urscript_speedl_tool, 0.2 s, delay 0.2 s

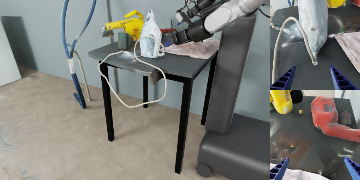R 308 231 1416, -73 60 32, 42 2 91, 103. L 170 257 971, -54 43 72, 80 0 60, 67. Camera 357, -1 47 88, 100 3 0

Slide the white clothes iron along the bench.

speedl(in_tool([0.000, 0.000, 0.000, 0.00, 0.00, 0.00]), a=5) # right
rq_move(0) # right
speedl(in_tool([0.001, -0.001, 0.059, 0.00, 0.00, 0.00]), a=5) # left
rq_move(91) # left
